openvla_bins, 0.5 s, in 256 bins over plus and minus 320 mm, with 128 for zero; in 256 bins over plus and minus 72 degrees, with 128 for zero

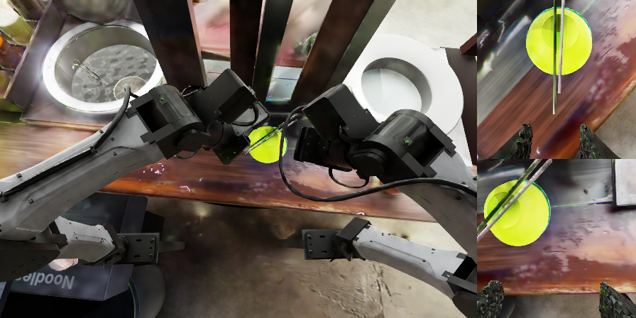R 168 -21 545, -6 -5 100, 97 22 7, 68. L -3 -42 552, 34 4 94, 59 77 -25, 35. Camera 730, 2 -33 -94

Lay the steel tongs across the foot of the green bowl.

128 128 128 128 128 128 185 128 128 128 128 128 128 99
